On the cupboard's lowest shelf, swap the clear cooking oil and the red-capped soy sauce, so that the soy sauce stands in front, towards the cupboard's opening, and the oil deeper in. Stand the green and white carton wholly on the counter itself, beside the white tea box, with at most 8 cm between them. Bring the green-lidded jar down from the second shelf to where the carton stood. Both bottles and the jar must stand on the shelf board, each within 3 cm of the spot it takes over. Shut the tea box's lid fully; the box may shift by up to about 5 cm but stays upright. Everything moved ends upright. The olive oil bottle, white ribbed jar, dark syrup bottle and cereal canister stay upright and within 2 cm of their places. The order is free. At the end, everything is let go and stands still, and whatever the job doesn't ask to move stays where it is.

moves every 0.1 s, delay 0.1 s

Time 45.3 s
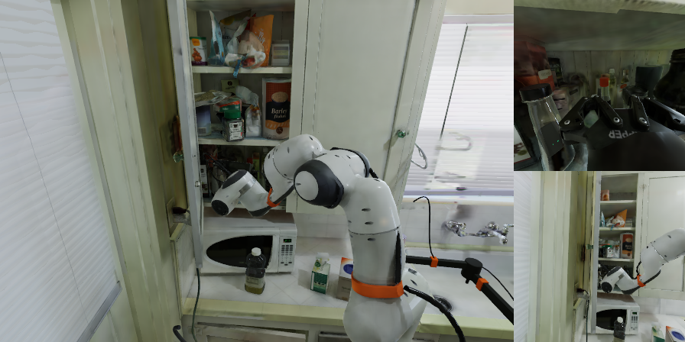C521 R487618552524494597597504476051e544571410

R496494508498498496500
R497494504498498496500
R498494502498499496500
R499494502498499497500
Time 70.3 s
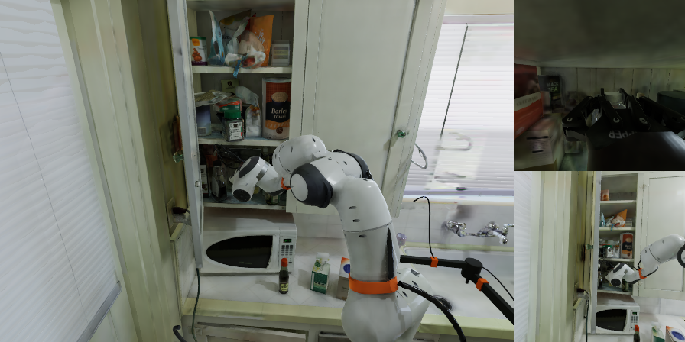C521 R492605574509479597600500491039e545576418

R498501502
hold
hold
R501501499
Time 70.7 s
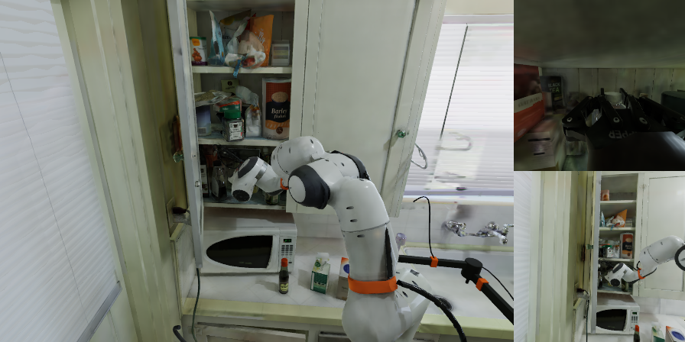C521 R491605575508478597600500492039e544577419

R501501499
R501501499
R501501499
R501501499
R501501499
R501501498
R501501498500500500521
R501500498500500500521
R501500498500500500521
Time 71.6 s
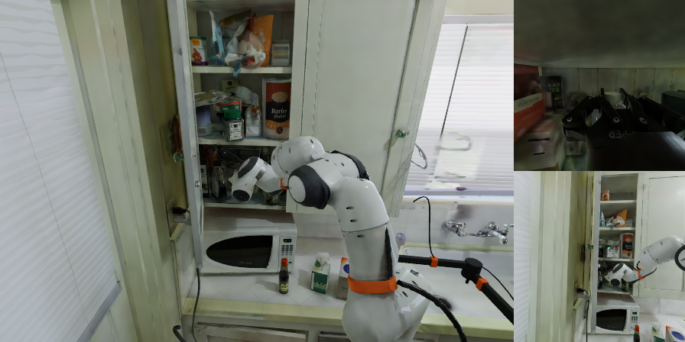C521 R491605575508478597600500492045e544577419

R501499498500500500515
R501499494499500500505
R501498490
R501494482498499500500
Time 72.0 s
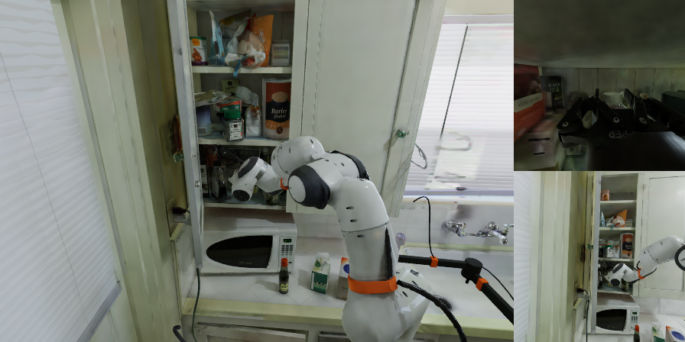C521 R491605575508478597600500492059e544577419

R502491476
R503487466496499500500
R504485459495499500500
R505484450493499500500
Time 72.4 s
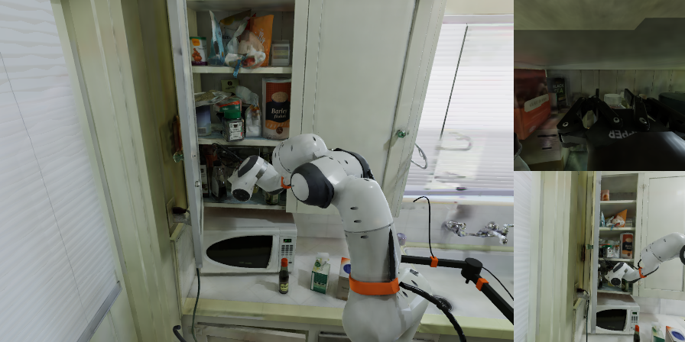C521 R489602570506479598600500494059e546574415

R507483443492499500500
R506485436491498499500
R504486431491498499500
R502487431490497499500
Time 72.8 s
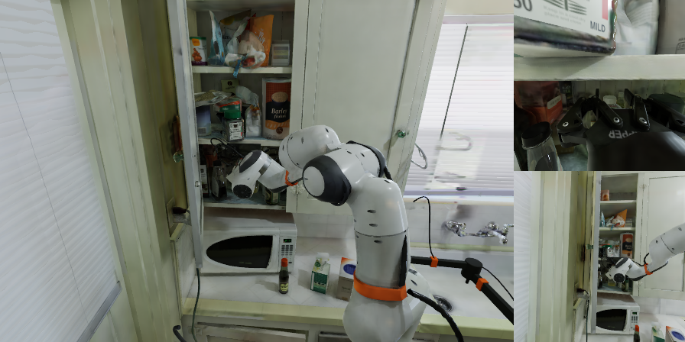C521 R489597557503485599600501498059e551566405

R500488433490497499500
R499487442491498498500
R499486450492498498500
R499484460494498498507
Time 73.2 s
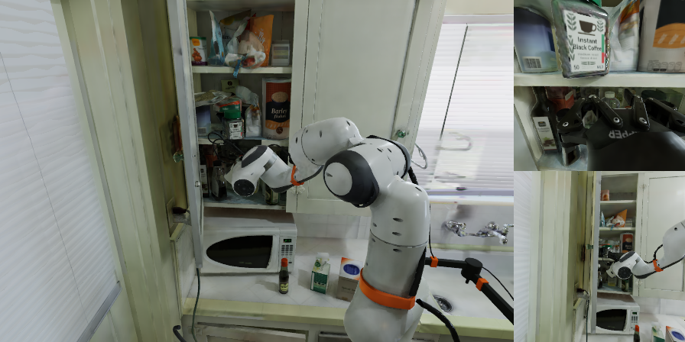C521 R486592540498494600600502502059e559559393

R499481467494498498507
R499476472494498498508
R498471475494498498500
R497465478495498498507
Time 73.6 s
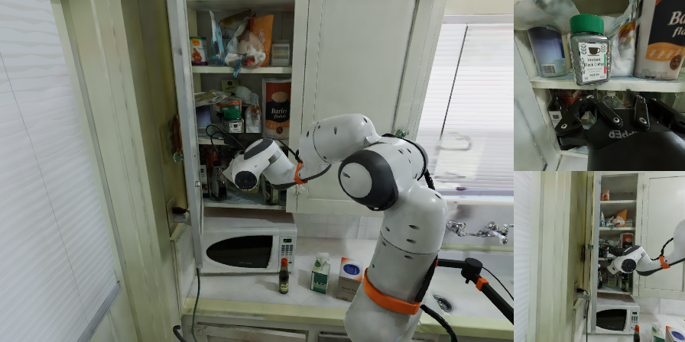C521 R485587532494499600600503506068e565557385

R495461480495498497500
R492452484494497497508
R489445487494496497505
R486435489493495497511
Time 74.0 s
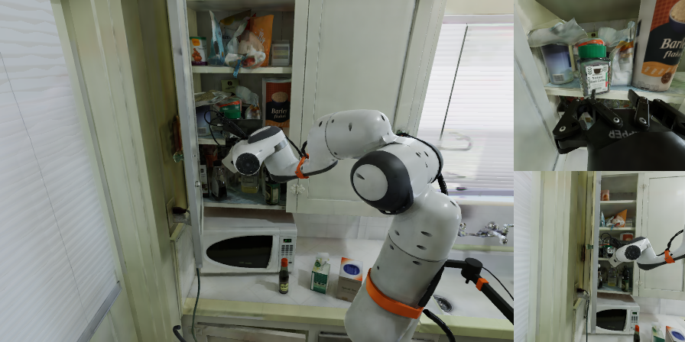C521 R484575526490505599600503509077e569556380

R485430491491494496508
R484433492490494496506
R483440494489493495500
R484464496489494495500
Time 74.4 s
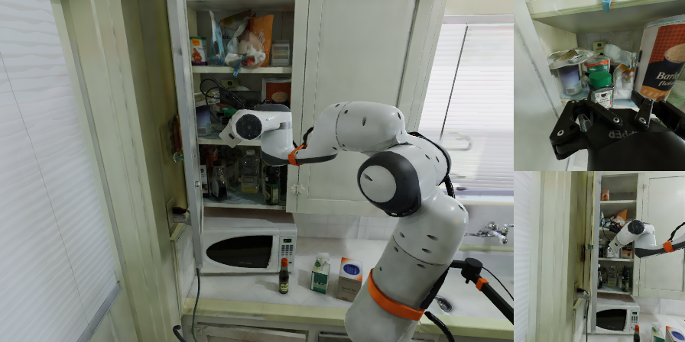C521 R480555522485515598599503515087e571556378

R486485498489495494500
R489499501492497495500
R492505504495498495500
R493505505497500496500
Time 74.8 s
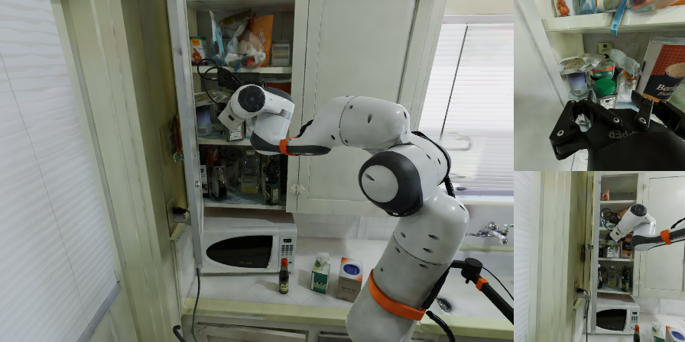C521 R478548520480524595598502520087e571556378

R494504505498500497500
R494503505498500497500
R495503504498500497500
R496502504
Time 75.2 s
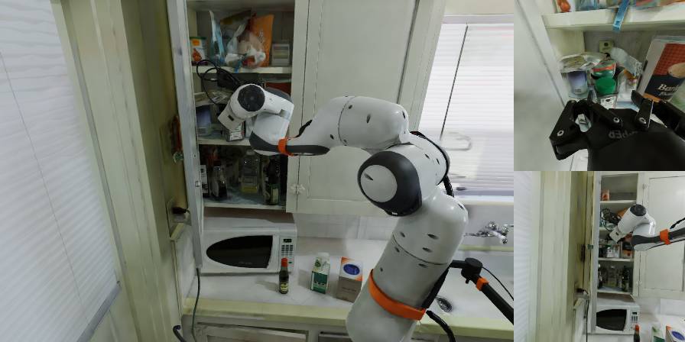C521 R477549520480525595598501520087e571556379

R498501503
R499500502
hold
hold
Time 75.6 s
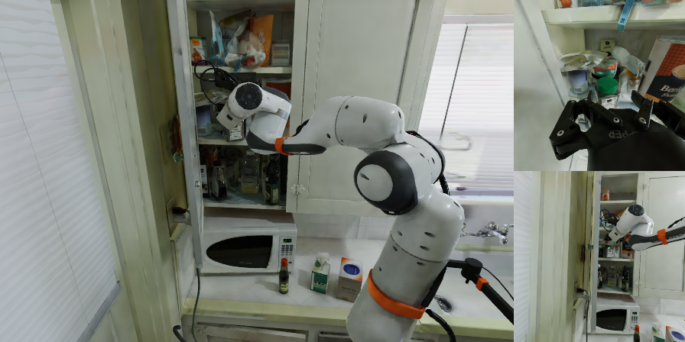C521 R476549521481526595598500520087e569556380

hold
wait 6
R499503508
R497505516
R492511535
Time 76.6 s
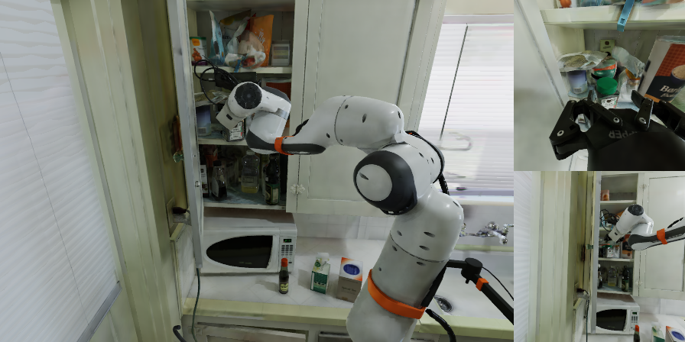C521 R476549522481526595598500520087e569556381

R485514550
R482514554
R480512553
R482507545502498500500
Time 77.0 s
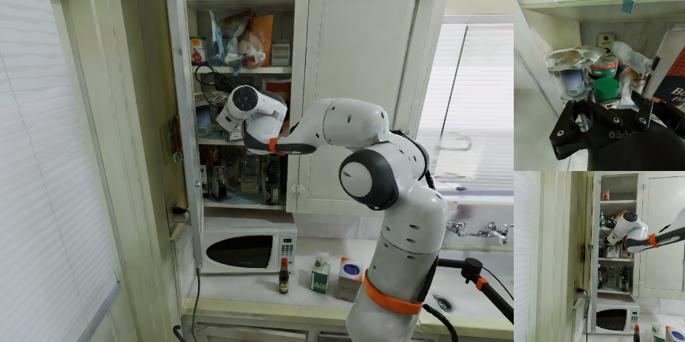C521 R475554532483528594598499518087e564558387

R486503538502498501500
R491497524503498501500
R495494513503497501500
R497493507502497501500
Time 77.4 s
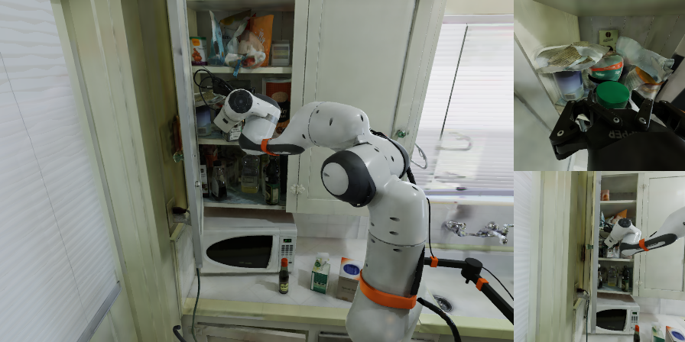C521 R472557542484528595598499517087e558560395

R498494504502497501500
R498496504502497501500
R498498504502498501500
R498499504
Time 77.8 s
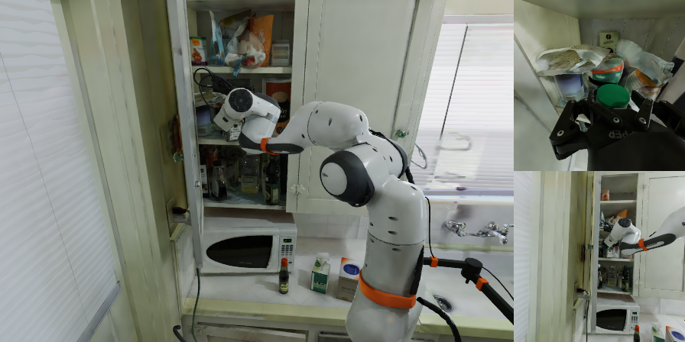C521 R472556542483528595598499518087e557560395

R498499504
R499499504501498501460
R499499503501499501460
R499499502501499500460
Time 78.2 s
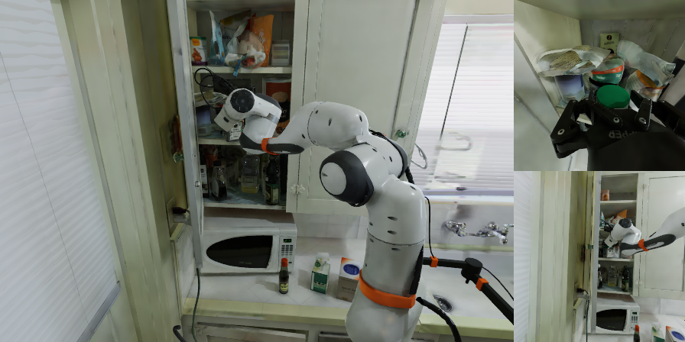C521 R472555543482527595598500519079e557561396

R498499500500500500460
R499500499500500500460
R499499499500500500460
R499498499500500500460
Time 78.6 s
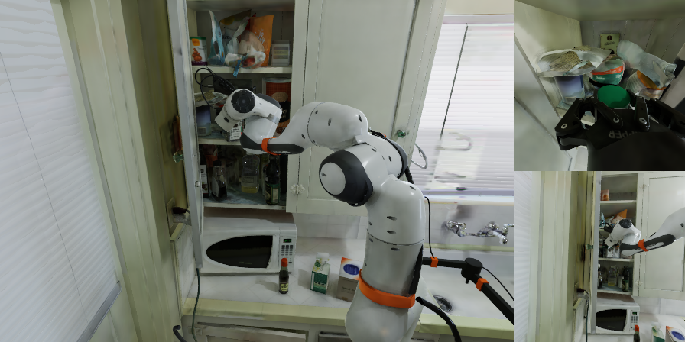C521 R472555543481526595598500520067e557561396

R499497499
R499494499
R500492500
R501491500
R501491500
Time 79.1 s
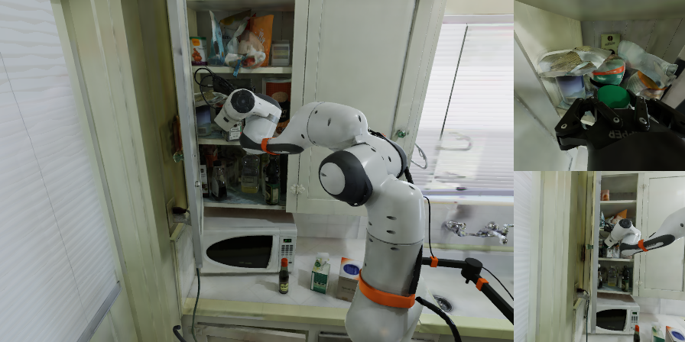C521 R471555543481526595598500520067e557561396

R502492499
R501493499
R501495499
R502495499
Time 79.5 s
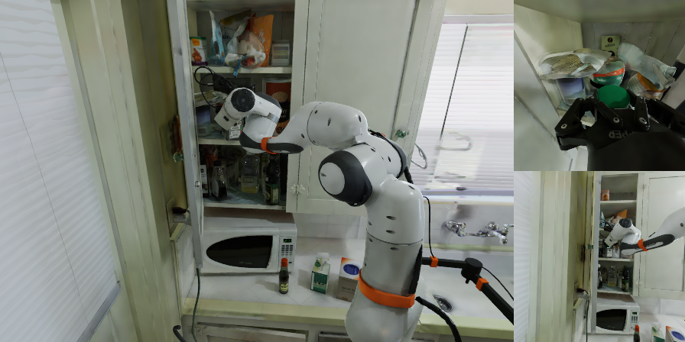C521 R471554543480526595598500520067e557561396

R502496499
R502496499
R502496499
R502497499
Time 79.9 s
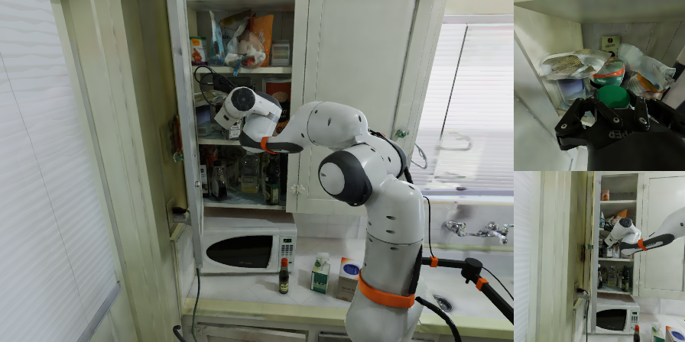C521 R471553543480526595598500520067e557561396

R502499499
hold
hold
hold
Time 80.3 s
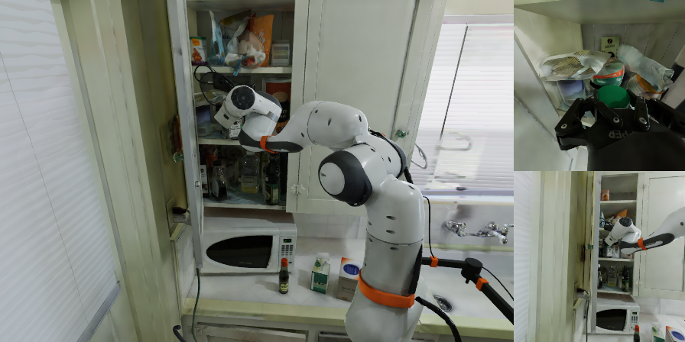C521 R471553543481526595598500520067e557561396

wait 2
R500497491
R500494483
R502493467
R504493453
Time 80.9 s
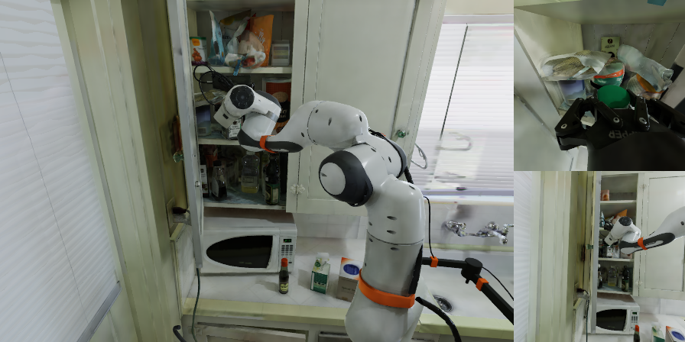C521 R471552542481526595598500520067e558560395

R507504445
R510515443499500500490
R511535451497500500490
R512549459496501500490
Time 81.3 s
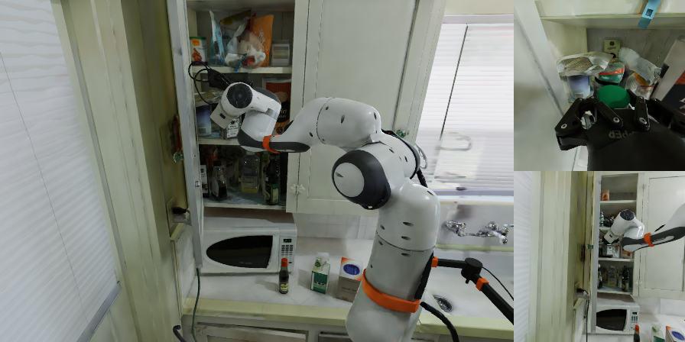C521 R470550529480526595598499521067e562558388

R512566470497501500490
R511576477497500500490
R510579486
R509577492499498502490
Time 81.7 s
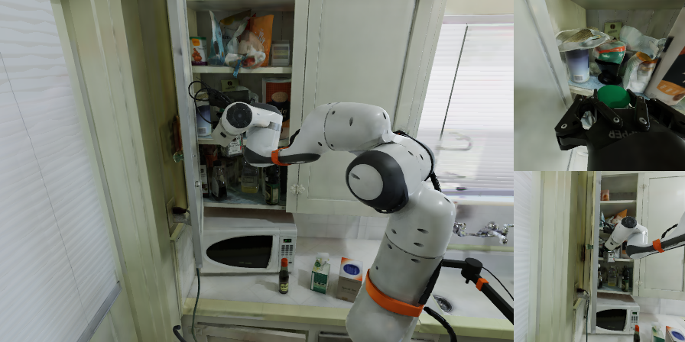C521 R471568523483530594598496519067e566556383

R507567500501497504490
R507558507501497504490
R505553517501496504490
R502550524500496504490
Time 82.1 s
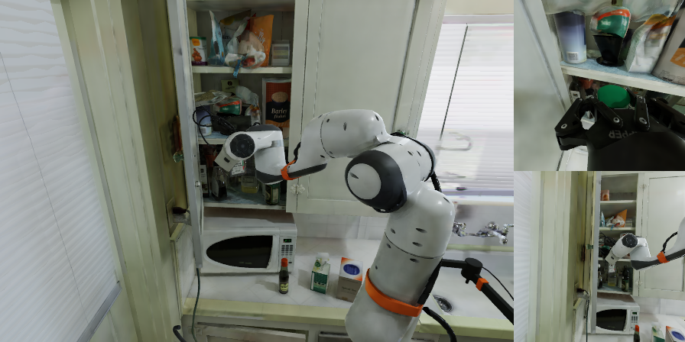C521 R474587523483529594598496519067e566557384

R501553534500496504490
R501556543500496504490
R500556551500495504490
R499556556500495504490
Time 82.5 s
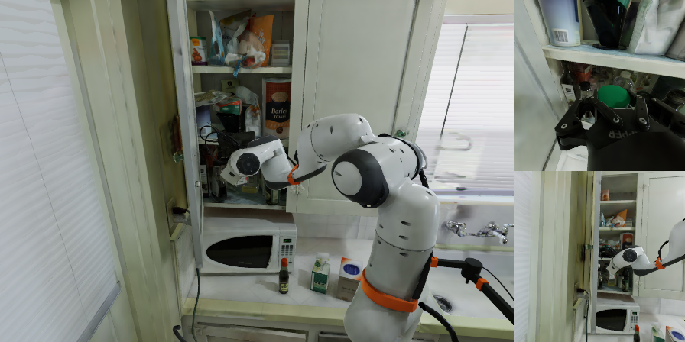C521 R476603533481527594598496520067e561559391

R497549551499495503490
R495541544499495503490
R492534536499495503490
R490530532499495503490
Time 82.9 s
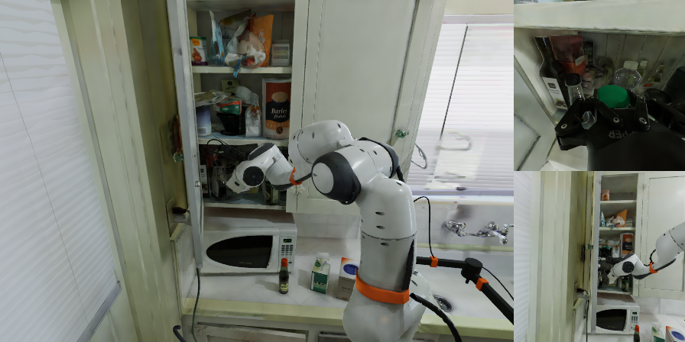C521 R478618548479526594597497522067e554565404

R489528528499495503490
R488528526499496503490
R488525521498496502490
R489521517498496502490
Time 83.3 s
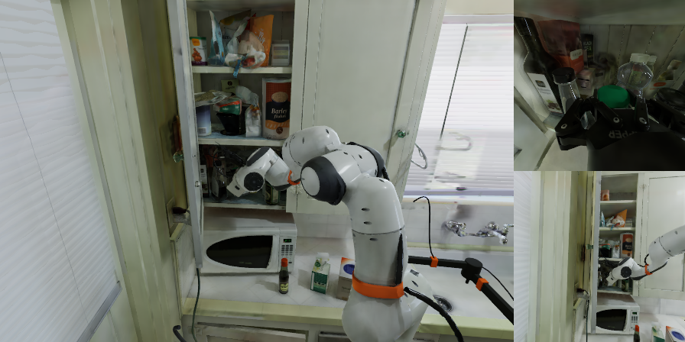C521 R476624555478525594597498523067e550569411

R492514509498496502490
R496507503498497502490
R498505499498497502490
R499505498498497502490
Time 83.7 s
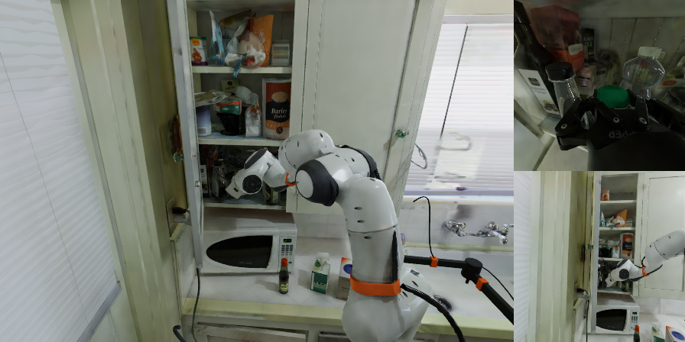C521 R474627559477525594597498524067e548572415

R499507497498497502490
R499509497498497502490
R499510497498497501490
R499511497497497501490
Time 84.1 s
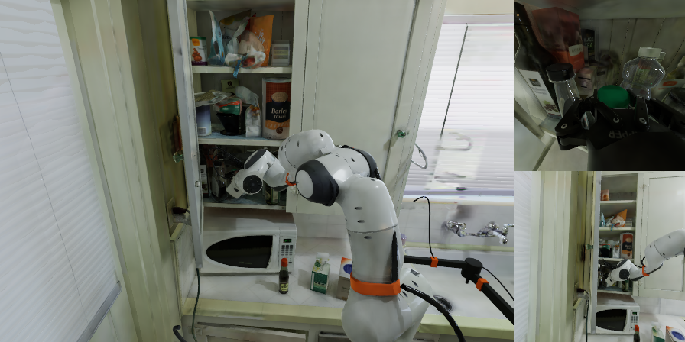C521 R474627559477525594597498524067e548572415

R499512497497498501490
R500512497497498502490
R500511497498498502490
R500510497498498502490
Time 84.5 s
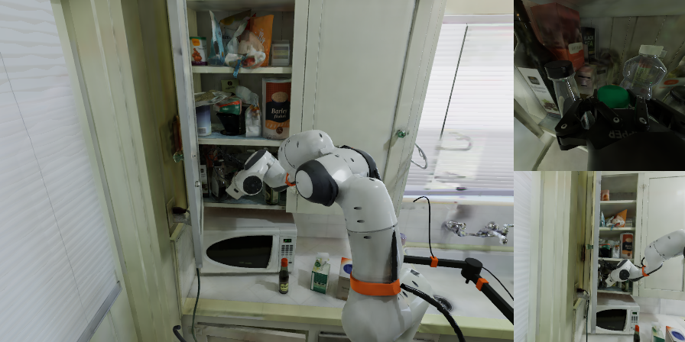C521 R474629559477525594597498525067e548573415

R500508497498498501490
R500507497498498501490
R500507497
R500507497
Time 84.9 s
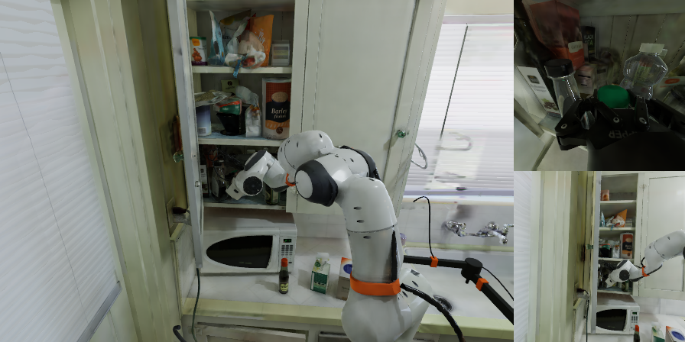C521 R474629559476525594597499525067e548573415

R500506497
R500505498
R500503499
R500502499
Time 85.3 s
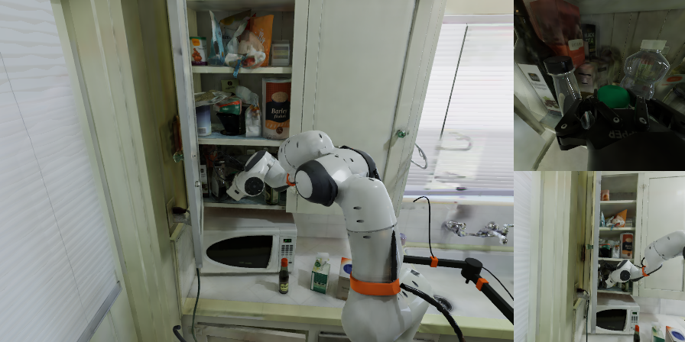C521 R474631558475526593597500526067e548573416

R500502499
R500502499
R500502499
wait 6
R500501499500500500514
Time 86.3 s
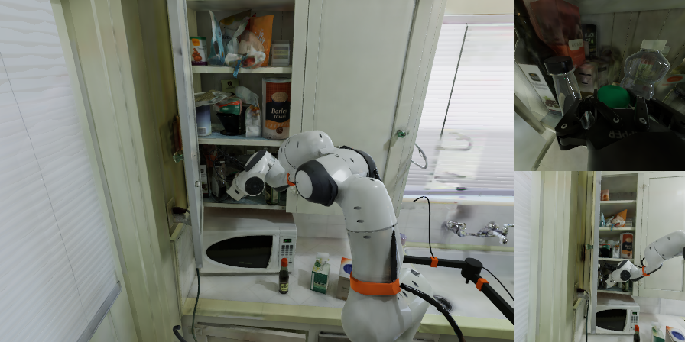C521 R474631558475526593596500526067e548573416

R500500499500500500512
R500500499500500500512
R501499500500500500506
R504498495
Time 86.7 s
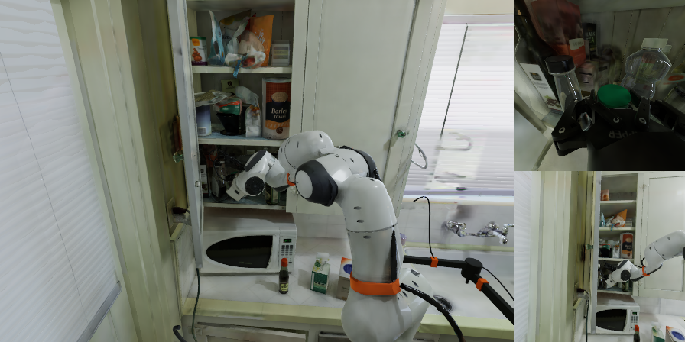C521 R474631558474527593596501527079e548573416

R506498490
R509497482501502500500
R512496475
R515496467502503499500
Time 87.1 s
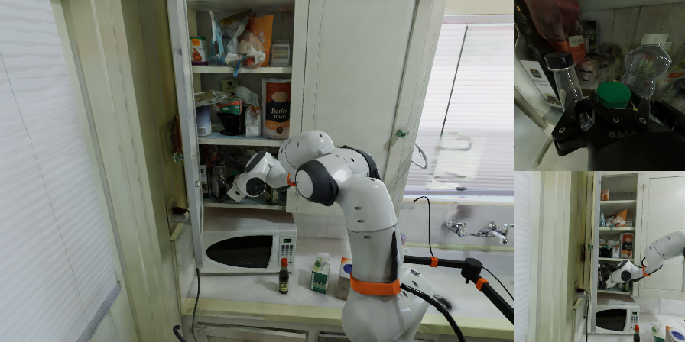C521 R474633556474528592596501527079e548572415

R518497462503503499500
R523507455502504499500
R527515450502505499500
R533527445502506498500
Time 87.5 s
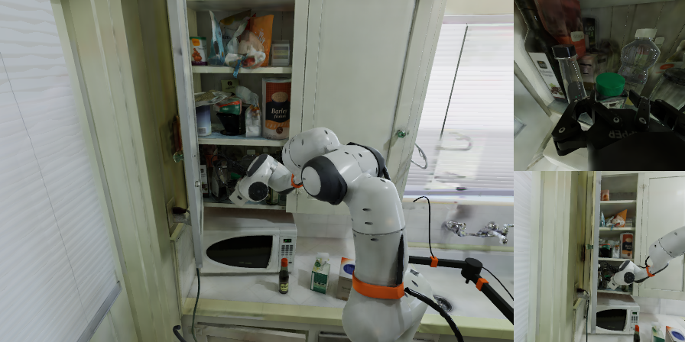C521 R478635547475529592596501526079e551568409

R537535442503506498500
R541544440505507498493
R544549440506508498493
R545552440507508498489
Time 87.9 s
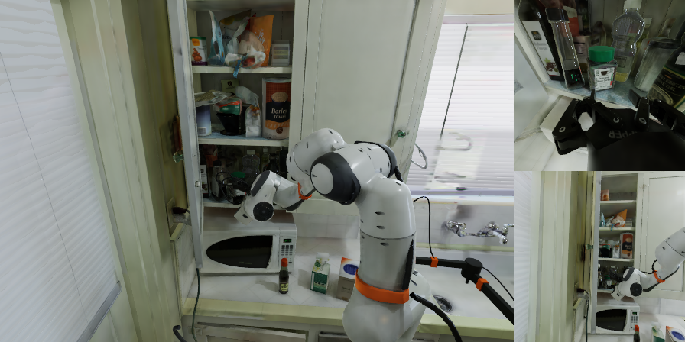C521 R487650533480531593598500521074e554564402

R545551442508508498494
R545550443509508498490
R545549445510508499494
R543548447510508499490
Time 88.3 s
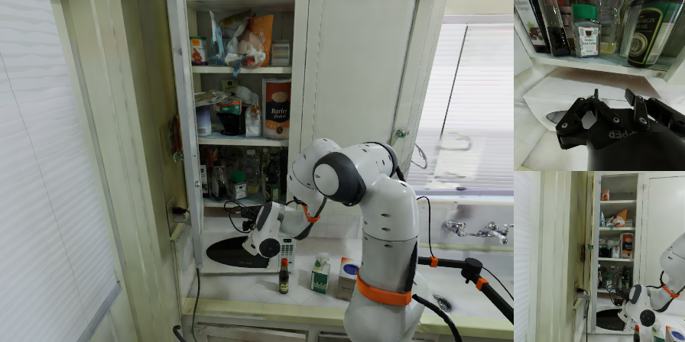C521 R499670517488528595599497513062e554563400

R542550450510507498494
R540552452510508498494
R540553454510508498500
R538552456510509498500
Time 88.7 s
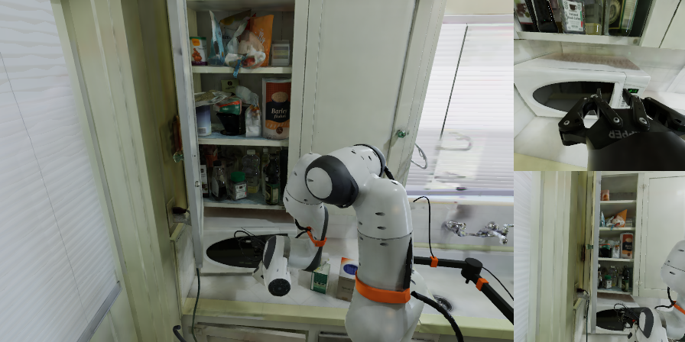C521 R512688501495522597600496506052e548566402

R536550458511508498500
R531540463511508499500
R526532468512507500500
R517513479512506502500
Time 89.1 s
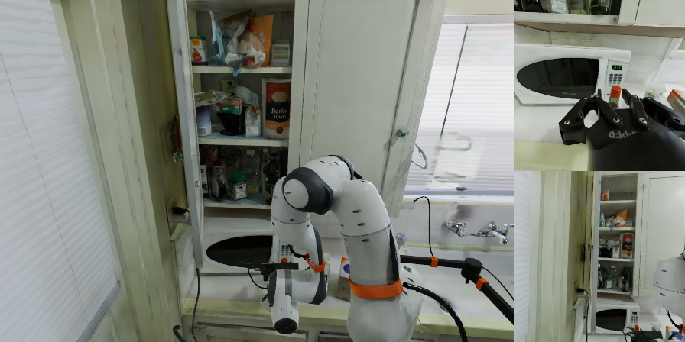C521 R523704487503516599600497498051e536576410

R510497488513506503500
R503489497510504502500
R500487501508503500500
R499488503506502499500
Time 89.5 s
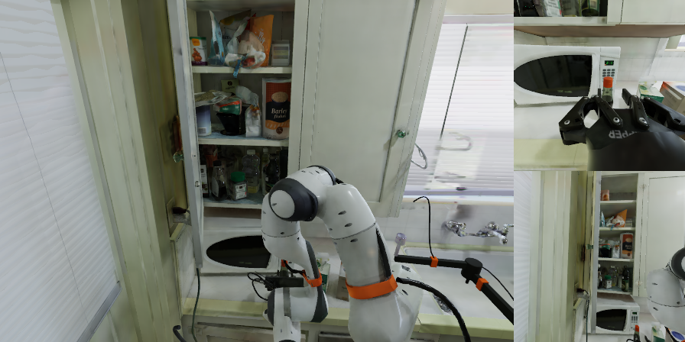C521 R526708482506509599600500494051e528583413

R500488502505502499500
R501489501505502498500
R501490501504502498500
R500492500503502498500
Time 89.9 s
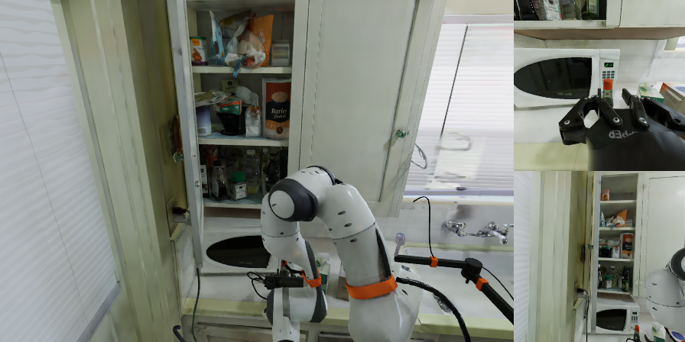C521 R527707483507506600600501493051e528583413

R499495500
R499497500
hold
hold
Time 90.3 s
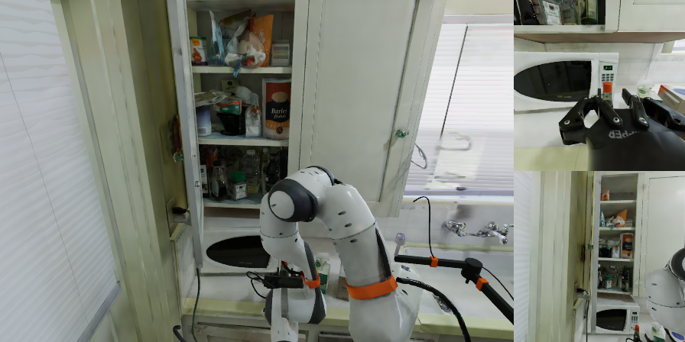C521 R526705483508504600600501492051e527583413

hold
hold
hold
hold
